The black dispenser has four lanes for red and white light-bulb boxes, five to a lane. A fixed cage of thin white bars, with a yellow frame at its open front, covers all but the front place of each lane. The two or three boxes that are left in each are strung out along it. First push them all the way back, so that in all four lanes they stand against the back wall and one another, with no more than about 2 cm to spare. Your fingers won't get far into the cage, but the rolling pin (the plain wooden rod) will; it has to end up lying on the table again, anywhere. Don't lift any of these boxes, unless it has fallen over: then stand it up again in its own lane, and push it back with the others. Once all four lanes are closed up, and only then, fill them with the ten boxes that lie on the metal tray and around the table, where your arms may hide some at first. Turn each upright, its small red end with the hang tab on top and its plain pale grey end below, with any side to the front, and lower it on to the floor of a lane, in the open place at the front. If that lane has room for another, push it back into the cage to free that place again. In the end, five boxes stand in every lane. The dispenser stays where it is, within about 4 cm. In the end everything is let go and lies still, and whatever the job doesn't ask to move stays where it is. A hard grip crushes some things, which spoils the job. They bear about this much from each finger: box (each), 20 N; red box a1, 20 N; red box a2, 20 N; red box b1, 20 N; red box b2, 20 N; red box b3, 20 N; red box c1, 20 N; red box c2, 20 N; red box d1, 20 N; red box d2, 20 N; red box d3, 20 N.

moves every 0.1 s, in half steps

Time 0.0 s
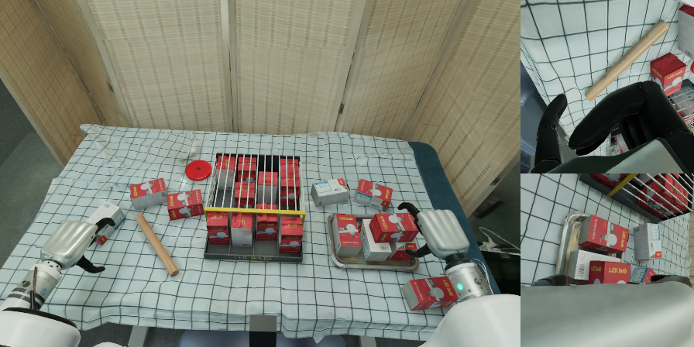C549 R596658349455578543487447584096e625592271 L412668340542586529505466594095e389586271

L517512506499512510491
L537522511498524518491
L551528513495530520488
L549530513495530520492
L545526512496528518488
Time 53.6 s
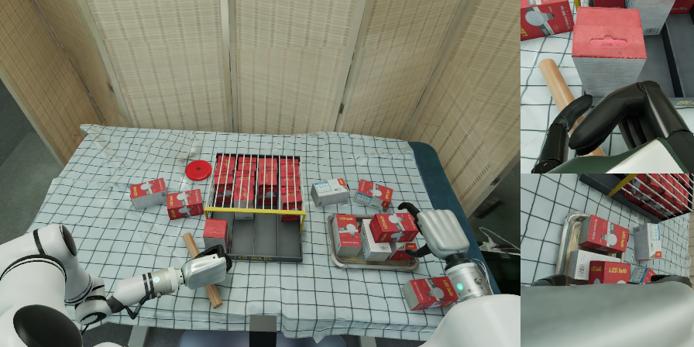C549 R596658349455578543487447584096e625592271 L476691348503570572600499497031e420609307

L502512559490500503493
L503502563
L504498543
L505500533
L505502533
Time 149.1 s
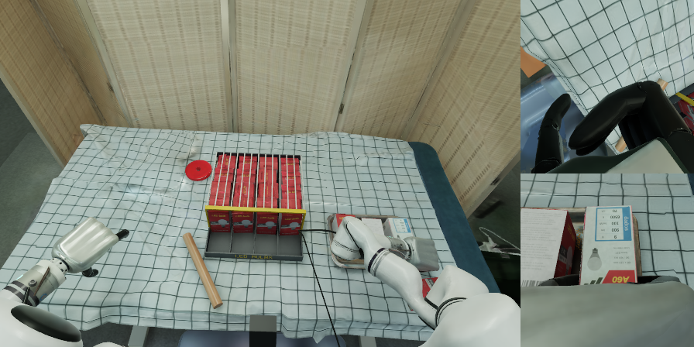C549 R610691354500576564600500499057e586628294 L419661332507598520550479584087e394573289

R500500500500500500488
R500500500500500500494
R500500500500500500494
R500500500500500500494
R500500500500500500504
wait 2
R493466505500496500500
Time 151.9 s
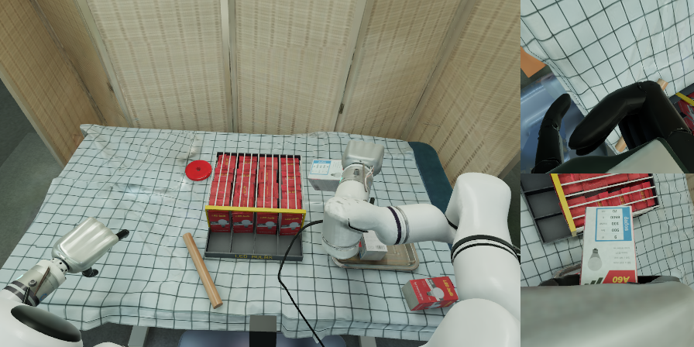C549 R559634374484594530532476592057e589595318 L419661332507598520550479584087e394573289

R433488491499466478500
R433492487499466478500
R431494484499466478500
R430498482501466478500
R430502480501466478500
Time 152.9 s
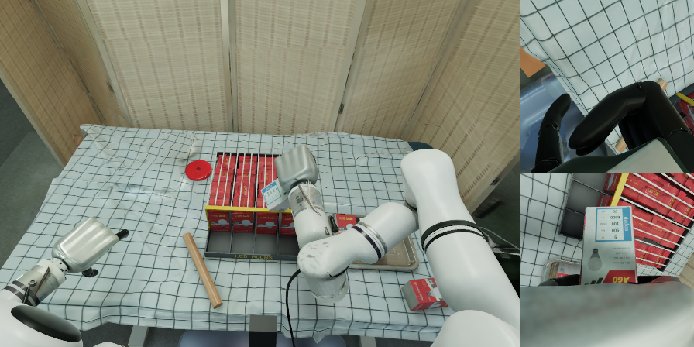C549 R526634364508595529463476590057e571589324 L419661332507598520550479584087e394573289

R433514474505464480500
R437518477505464480500
R437518477507466479500
R438520479509466479500
R438524479509466481500e478504499
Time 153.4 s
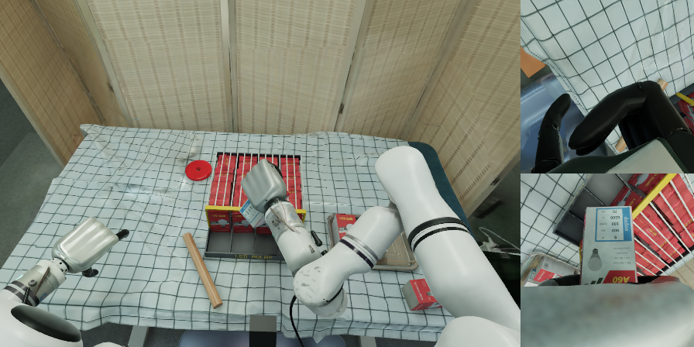C549 R510638359515591539434480572057e563587325 L419661332507598520550479584087e394573289

R444528482509466481500
R442532482509466481500
R444534484511466479500
R444536484513466482500
R445540486515466482500
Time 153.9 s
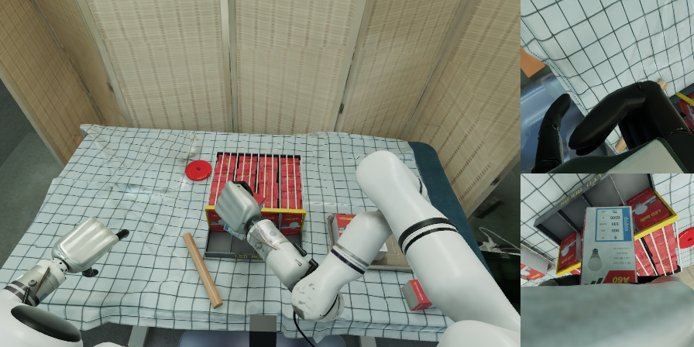C549 R496646355517584552413487548057e558588324 L419661332507598520550479584087e394573289

R445544486515466482500
R447548489516466484500
R449552489516466486500
R451558491518468486500
R452558493520468487500
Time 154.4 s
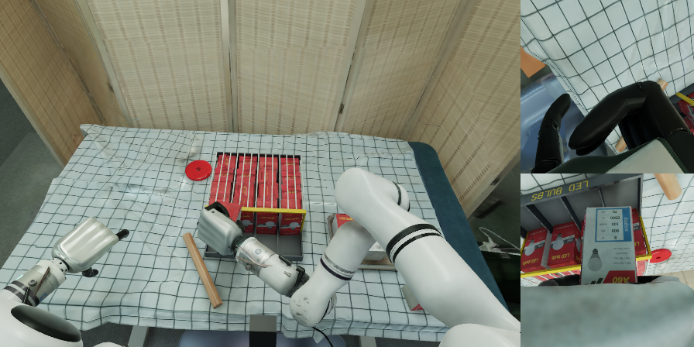C549 R484659353510573568402494520057e552593322 L419661332507598520550479584087e394573289

R471538494513480492500
R472538498511482491500
R465546501513478492500
R472544500513480492500
R487534506506490497500
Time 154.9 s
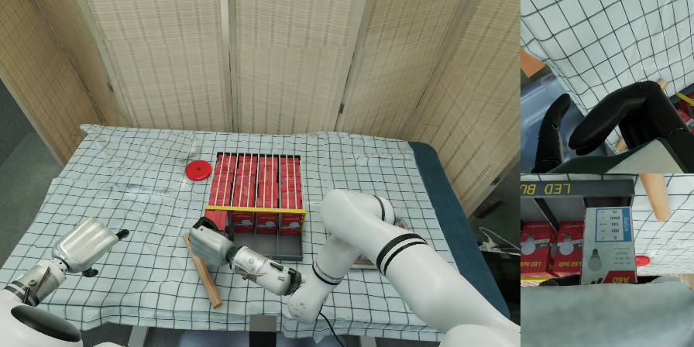C549 R477668354502565576400499503057e548599319 L419661332507598520550479584087e394573289

R498530516
R500524514
R499522504
R498522498
R498522498e511522493
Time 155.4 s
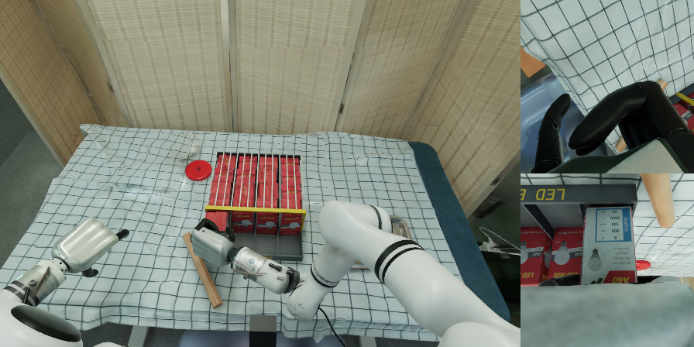C549 R477674356502564577400499503057e548603318 L419661332507598520550479584087e394573289

R498518498e513520494
R500516498
R498516498
R498516498
R499512496
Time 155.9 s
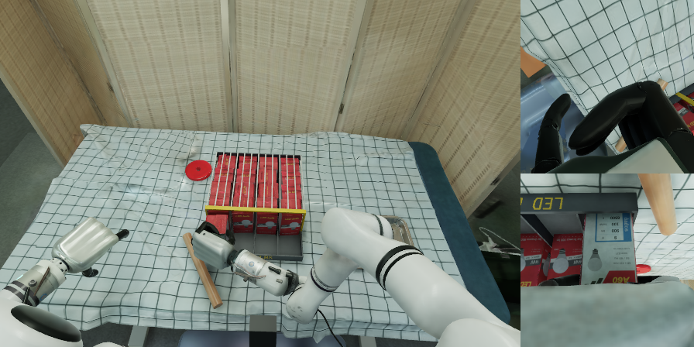C549 R477677356502564577400499503057e549607316 L419661332507598520550479584087e394573289

R501508496
R500504498
hold
hold
hold
R498502498500500500514
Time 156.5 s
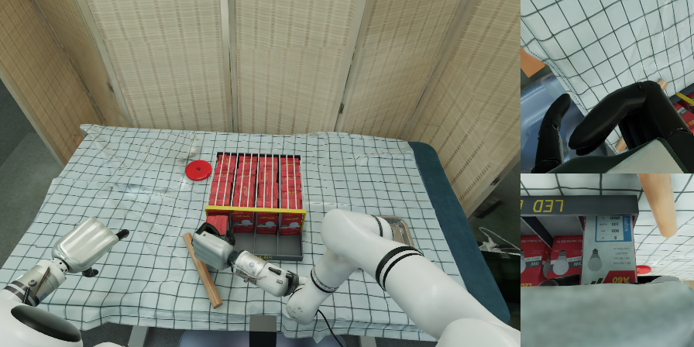C549 R477678356502564577400500503057e549607316 L419661332507598520550479584087e394573289

R498502498500500500514
R500500500500500500507
hold
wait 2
R500492472500500500508
R498482443500500500508
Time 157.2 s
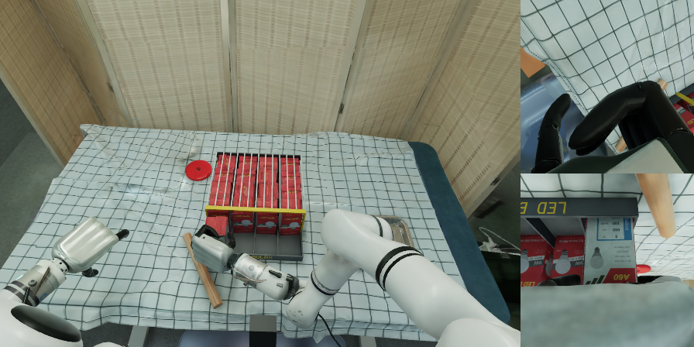C549 R477677353502563577400500503064e549607316 L419661332507598520550479584087e394573289

R497488451498500502506
R521490463494498503506
R548488462492498503505
R547488470494498501500
R553494485492498501500e551492513
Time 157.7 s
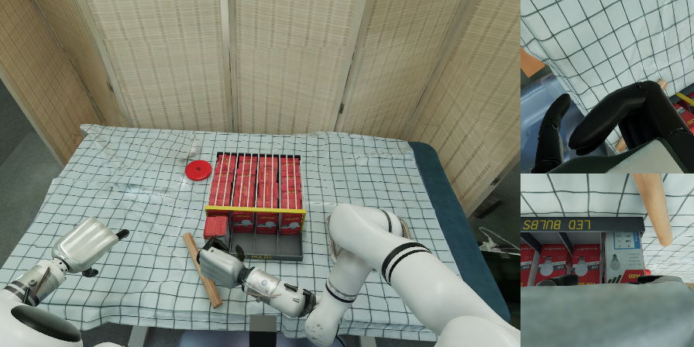C549 R484674343499568574400499501067e554606318 L419661332507598520550479584087e394573289

R566498491490498503500e563488513
R577502495488500500500
R551498495494500501500
R550498501494500501500
R563502499490498501500
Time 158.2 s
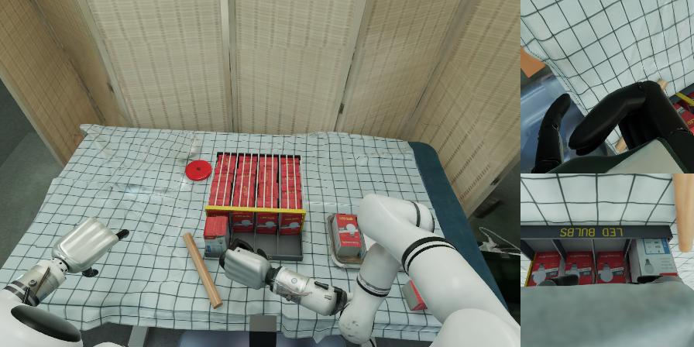C549 R499674341497574567400497499067e565602320 L419661332507598520550479584087e394573289

R578502505490500499500
R552500503
R552500505494500497500
R562502503490498499500
R578502509490500497500
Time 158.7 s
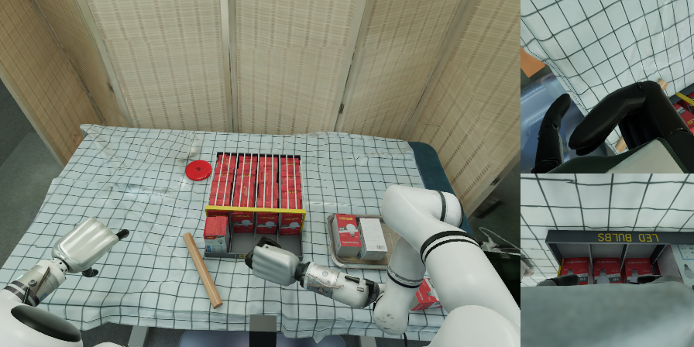C549 R515675341498579561400498499067e575597321 L419661332507598520550479584087e394573289

R552500507
R553498509494500497500
R564500507490500499500
R579498513492502497500e545472494
R552498507e533482495
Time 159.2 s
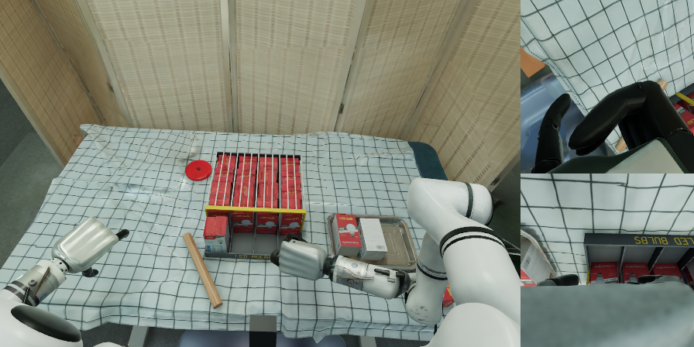C549 R529675343499584555400500499067e583591321 L419661332507598520550479584087e394573289

R552498507495500495500
R562500505490500497500
R577498511493500495500
R553496507
R552494507494500497500
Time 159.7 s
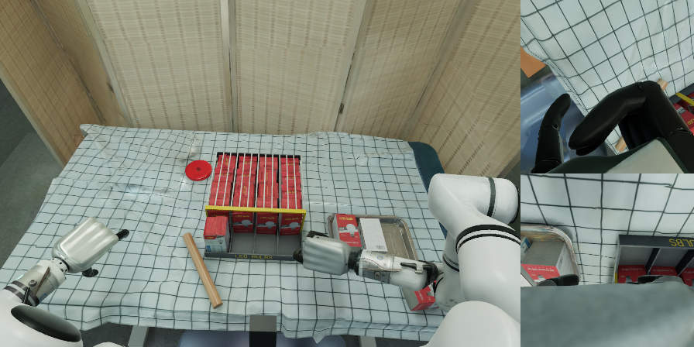C549 R544675344501588548400502499067e589587320 L419661332507598520550479584087e394573289

R562496505490500497500
R578496509493500493500
R552496505
R550496505494502497500
R562498503490502497500
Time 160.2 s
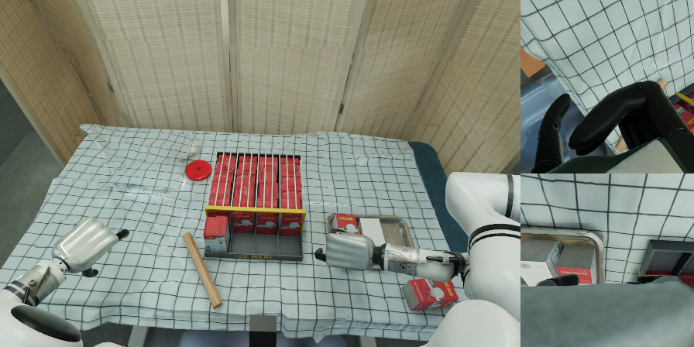C549 R558675344504591541400505500067e593583318 L419661332507598520550479584087e394573289

R578498507491500493500
R552498505495500495500
R550502505497500495500
R560506502491502495500
R572508504491502493500
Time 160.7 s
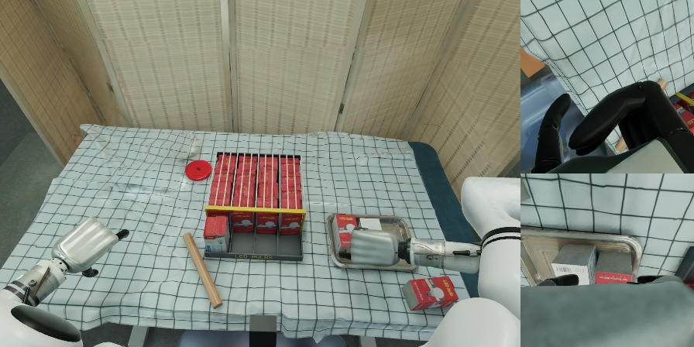C549 R574676345510594533400510500067e598583315 L419661332507598520550479584087e394573289

R550504505495500495500
R538508503497500495500
R534510503497500495500
R532514500495500495500
R524512499495500495500
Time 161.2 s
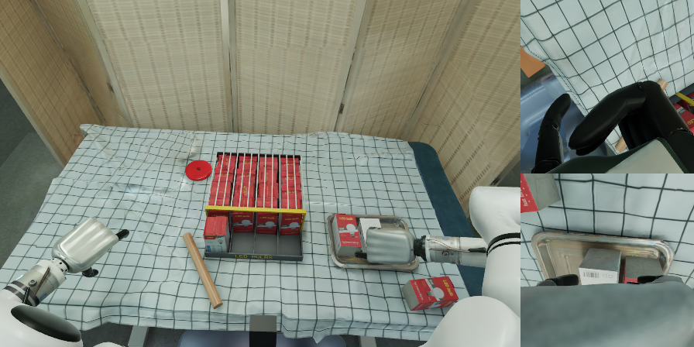C549 R584678346514595529401514501067e601585313 L419661332507598520550479584087e394573289

R518510501
R516508500498500498500
R514508500498502498500
R512506500
R512506500496500499500
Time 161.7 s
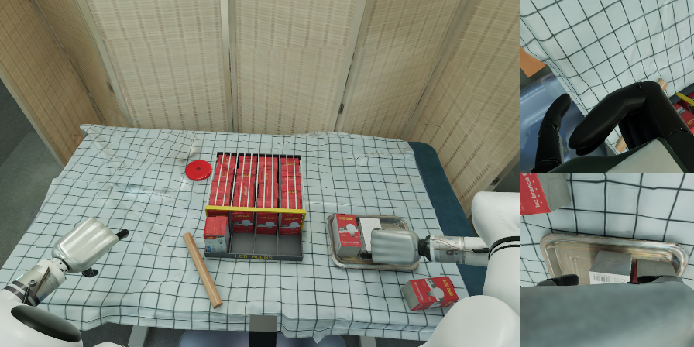C549 R588680346516595527401516502067e602586312 L419661332507598520550479584087e394573289

R512506500
R506504499498500498500
R502504498
hold
hold
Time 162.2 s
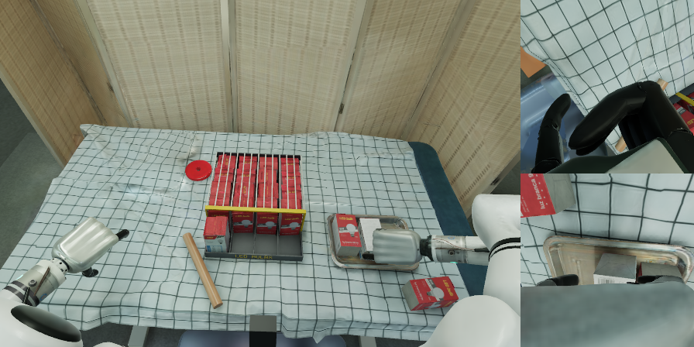C549 R590681346517595526402517501067e602588311 L419661332507598520550479584087e394573289

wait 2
R499522504
R499542508
R497550508
R497542510
R497532510
